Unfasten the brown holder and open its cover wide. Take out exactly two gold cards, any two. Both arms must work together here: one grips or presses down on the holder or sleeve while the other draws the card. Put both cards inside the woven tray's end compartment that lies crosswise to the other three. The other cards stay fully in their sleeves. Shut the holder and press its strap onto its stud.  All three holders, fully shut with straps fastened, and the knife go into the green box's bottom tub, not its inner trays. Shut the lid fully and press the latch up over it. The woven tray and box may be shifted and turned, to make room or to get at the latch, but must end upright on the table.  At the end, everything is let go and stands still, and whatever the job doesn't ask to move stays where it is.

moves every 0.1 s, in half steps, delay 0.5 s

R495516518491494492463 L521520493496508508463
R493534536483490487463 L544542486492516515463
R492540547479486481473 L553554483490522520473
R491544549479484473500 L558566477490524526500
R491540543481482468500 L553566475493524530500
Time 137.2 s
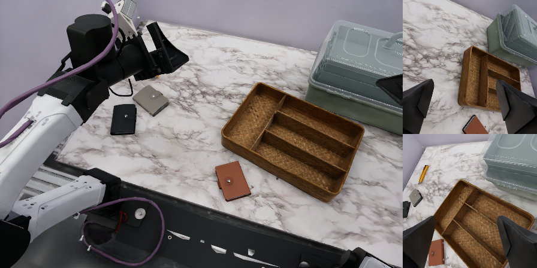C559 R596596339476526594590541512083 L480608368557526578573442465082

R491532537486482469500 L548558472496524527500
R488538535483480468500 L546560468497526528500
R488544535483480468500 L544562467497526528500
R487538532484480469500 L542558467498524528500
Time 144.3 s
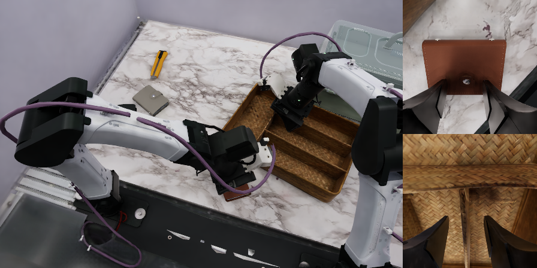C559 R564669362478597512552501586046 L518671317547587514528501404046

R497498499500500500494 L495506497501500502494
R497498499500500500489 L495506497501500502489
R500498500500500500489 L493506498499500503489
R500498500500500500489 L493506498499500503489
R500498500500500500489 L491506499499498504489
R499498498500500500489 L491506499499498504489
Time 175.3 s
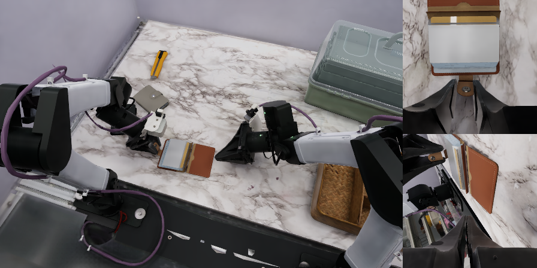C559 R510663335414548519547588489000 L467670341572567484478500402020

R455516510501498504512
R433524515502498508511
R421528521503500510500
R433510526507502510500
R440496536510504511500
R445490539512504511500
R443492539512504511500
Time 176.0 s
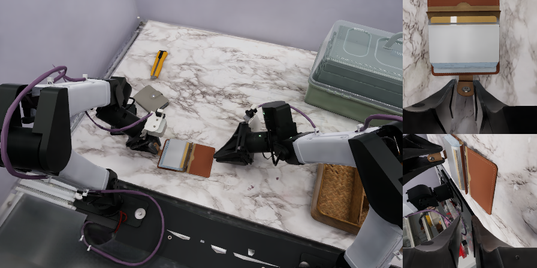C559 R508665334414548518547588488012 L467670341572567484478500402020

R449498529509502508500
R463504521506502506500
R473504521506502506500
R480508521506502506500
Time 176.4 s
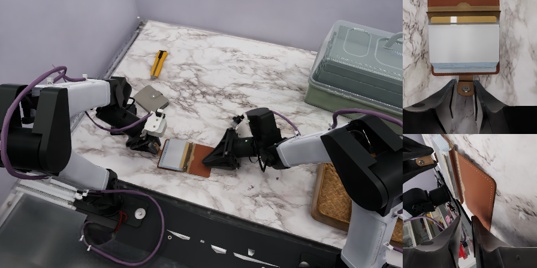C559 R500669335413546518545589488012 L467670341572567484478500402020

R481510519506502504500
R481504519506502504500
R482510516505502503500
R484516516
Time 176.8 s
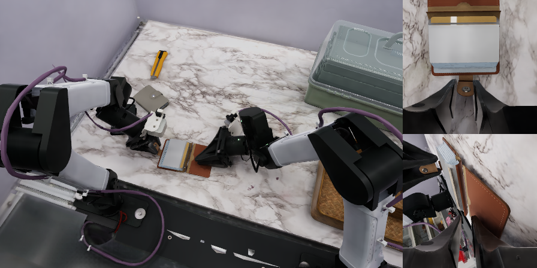C559 R496671336412545518543589489012 L467670341572567484478500402020

R483518514
R485518513
R487516511
R487516511
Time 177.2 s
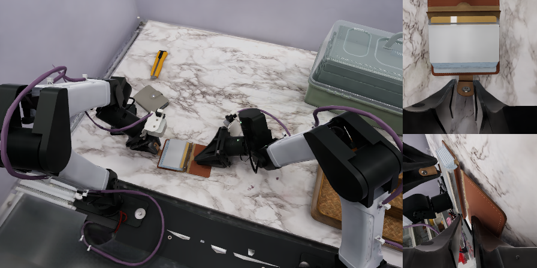C559 R496672337412543518542590490012 L467670341572567484478500402020

R489516510
R489516510
R490516507
R491516505
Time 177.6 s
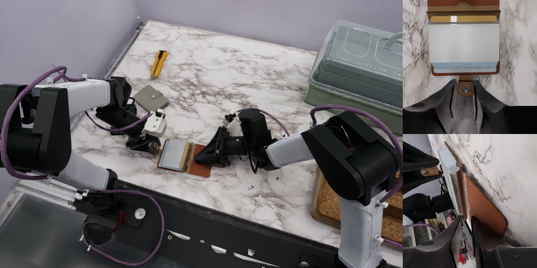C559 R495672337411541519541591491012 L467670341572567484478500402020

R493514504
R496510501
R500510500
R500510500
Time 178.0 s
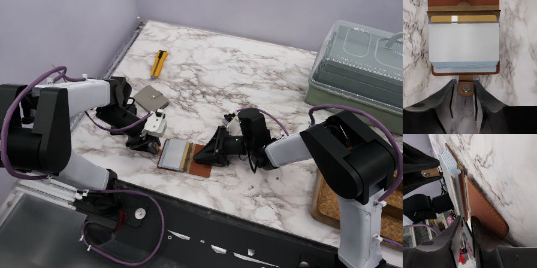C559 R495672338411541519540591491012 L467670341572567484478500402020

R500504500500502500500
R500498500
R500494500499502503500
R502488499499502504500
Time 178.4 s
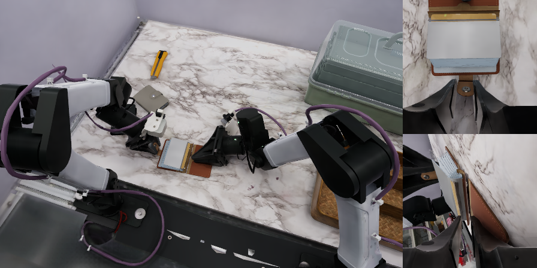C559 R494672338411541519540591492012 L467670341572567484478500402020

R497486499
R494486500
R492484501
R489482499
R489482499
R492484501
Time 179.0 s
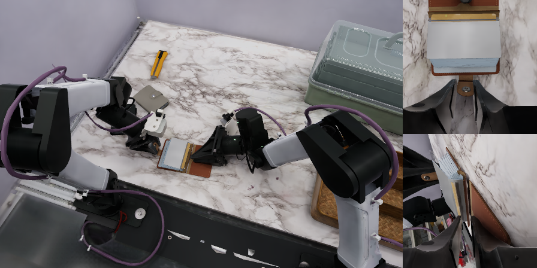C559 R493672339411541520540591492012 L467670341572567484478500402020

R494484500500496506500
R496484499499498504500
R497484499499496504500
R497484499
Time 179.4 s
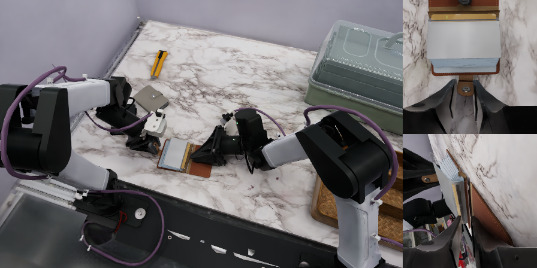C559 R492672339411541521540591491012 L467670341572567484478500402020

R497484499
R497484499
R497488499
R497490499
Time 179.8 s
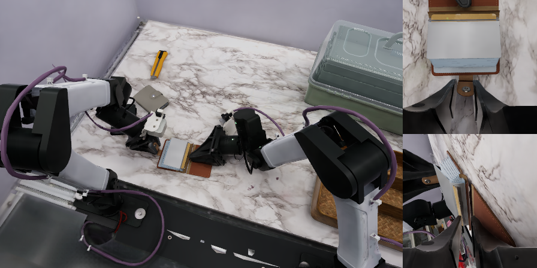C559 R492672339411541521540591491012 L467670341572567484478500402020

R496494499
R494496500
R491498499
R489498499
R487498498
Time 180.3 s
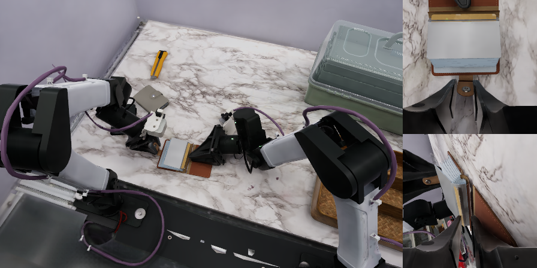C559 R492672339411541521540591491012 L467670341572567484478499402020

R487498500
R487498500
R490500501
R492500501
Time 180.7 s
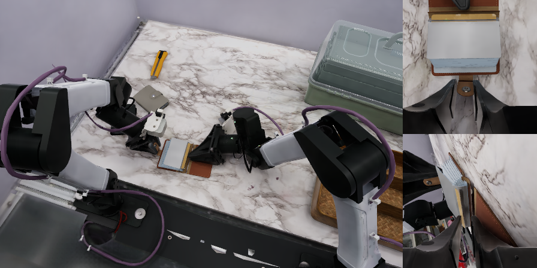C559 R491672340411541521540591491012 L467670341572567484478499402020

R494500502
hold
hold
hold
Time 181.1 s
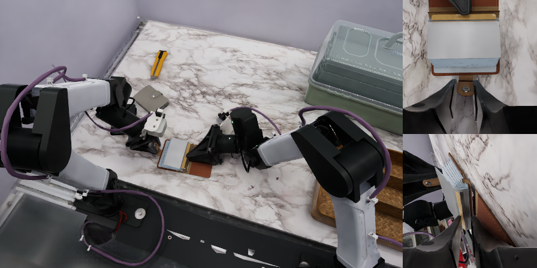C559 R489672340411540520539592491012 L467670341572567484478499402020

R496498501
R494498502
R496498501
R496498501
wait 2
R498498501503502501495
R498498501503502501495
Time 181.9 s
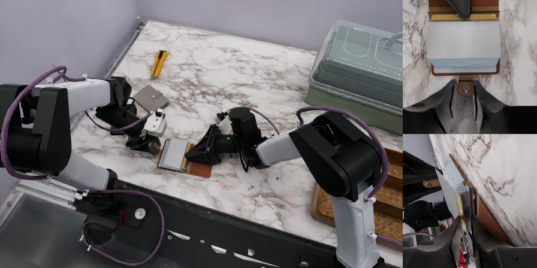C559 R489673340410540520539592491012 L467670341572567484478500402020

R498498501503502501495
R502504499500502500496
R502504499
R504504499
R504504499
R504504499
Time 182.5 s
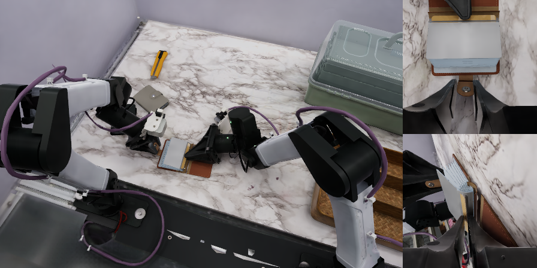C559 R488672340410539520538592492004 L467670341572567484478500402020

R504504499497502499508
R504504499
R504504499
R504504499
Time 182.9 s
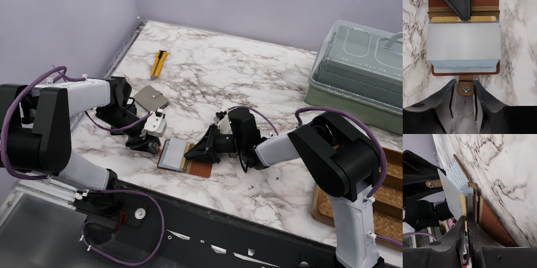C559 R488672340410538520538592493002 L467670341572567484478500402020

R503504497
R503504497
R503504497
R503504497
R508504498
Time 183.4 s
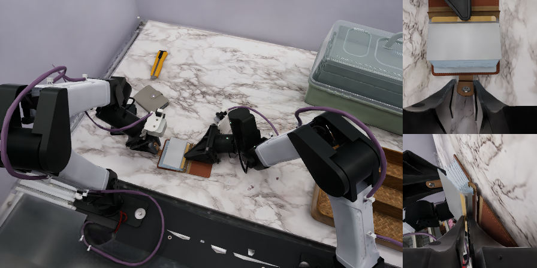C559 R488672340410538521537592493003 L467670341572567484478500402020

R511504496
R515504495
R517504493
R518502490
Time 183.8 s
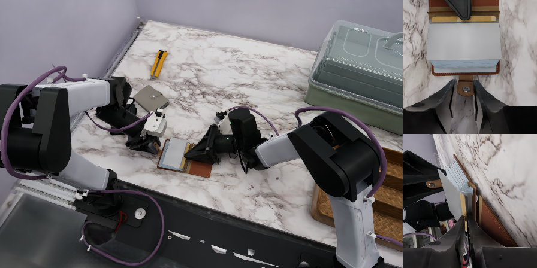C559 R488672340410538521537593492003 L467670341572567484478500402020

R520502491
R518500492
R515500495
R511498496
R511498496
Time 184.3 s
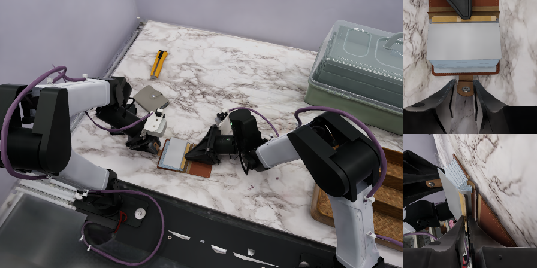C559 R488672339410537521537593492003 L467670341572567484478500402020

R511498496
R511498496
R509498495
R507498496
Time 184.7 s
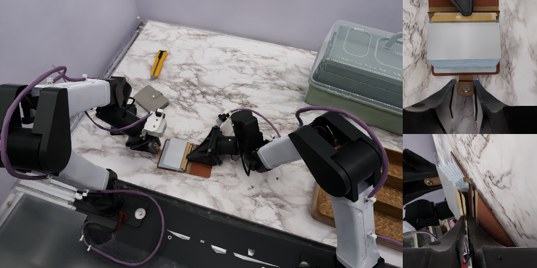C559 R489672339410538521537593492003 L467670341572567484478500402020

R503498497
hold
R497496499
R497496499
R497496499
R499496498500498500514
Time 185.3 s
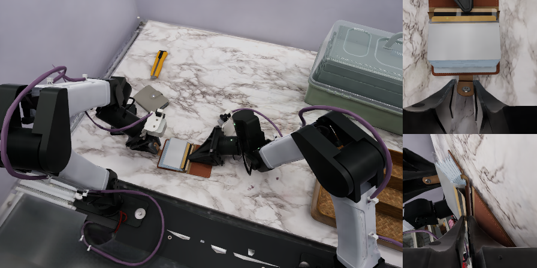C559 R491673339410539521538592491003 L467670341572567484478500402020

R501496497500498500510
R500496500501498502507
R500498500
hold
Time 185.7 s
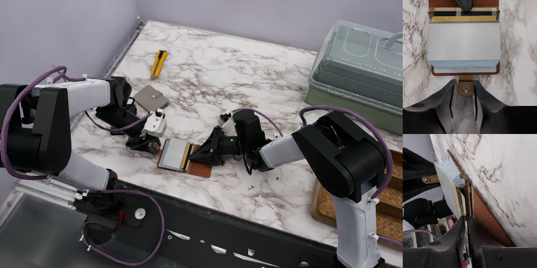C559 R491673339410539520538592491003 L467670341572567484478500402020

hold
hold
hold
hold
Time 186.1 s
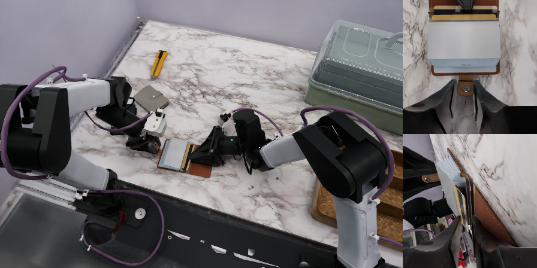C559 R491672338410540520539592491012 L467670341573567484478500402020

R499498504
R497498503
R495498504
R491496505
R489496504
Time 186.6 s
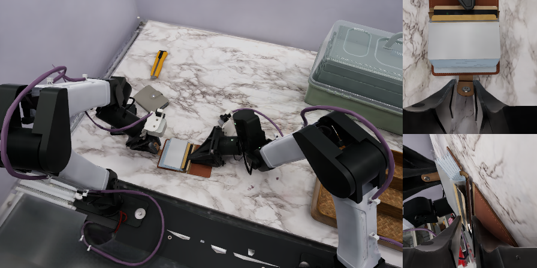C559 R491672338410540519539592491012 L467670341573567484478500402020

R489496504
R490496503
R491498505
R491496505
R491496505
R494498506
R494498506
R496500506
R495502504
R495502504
R497502503
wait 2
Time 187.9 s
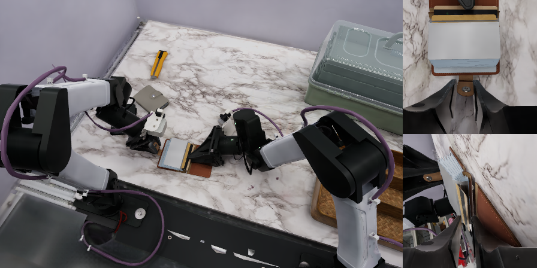C559 R491672338410539520538592492012 L467670341573567484478500402020

hold
hold
R500500500499500498495
R500500500499500498495
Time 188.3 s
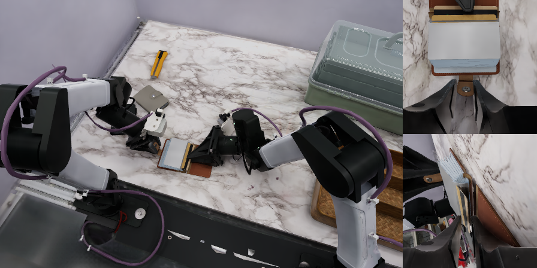C559 R490672339410539520538592492012 L467670341573567484478500402020

R500500500499500498495
R500500500500500500495
hold
hold
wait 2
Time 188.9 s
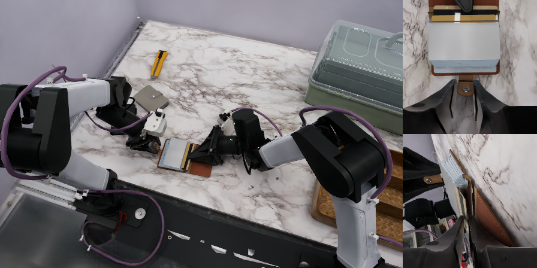C559 R490672339410539521538592492004 L467670341573567484478500402020

R501502497499500498508
hold
hold
hold
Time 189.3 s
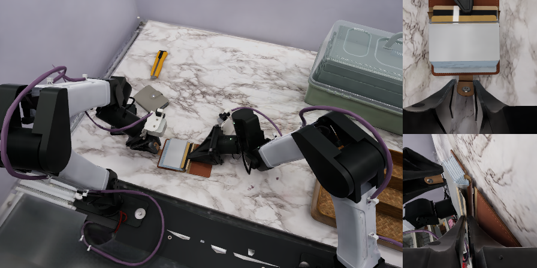C559 R490672339410539521538592492003 L467670341573567484478500402020

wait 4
R506502498
R510502497
R513502496
R517502494
R521500493
R522500491
R522500489
R520502489
R520502489
R518502492
R518502490
R518502492
R517502493
R509500495
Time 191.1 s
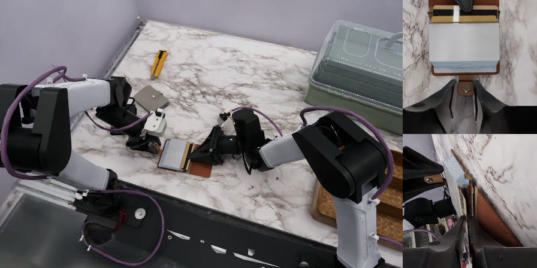C559 R490672339410539521538592493003 L467670341573567484478500402020

R504500494
R501500496
hold
hold
hold
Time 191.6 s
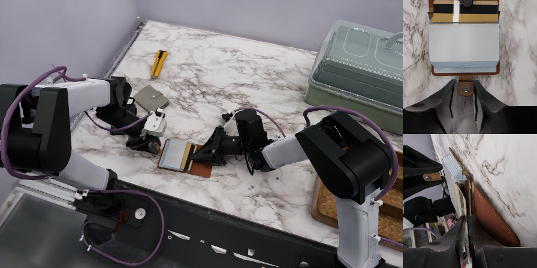C559 R492672338410539521539592493003 L467670341573567484478500402020

R509498495
R519498494
R529494491
R532492490
R537482490
R539472491
R546446492
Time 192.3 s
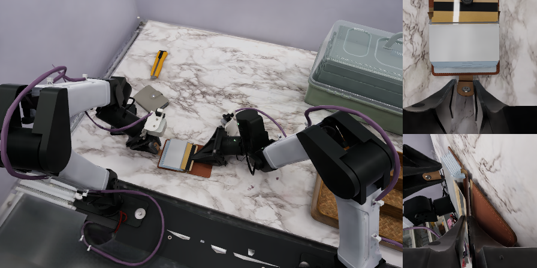C559 R494672338411540521539592492003 L467670341573567484478500402020

R547420495507498502500
R558398496507500496500
R567390493505502488500
R577412484501502483500
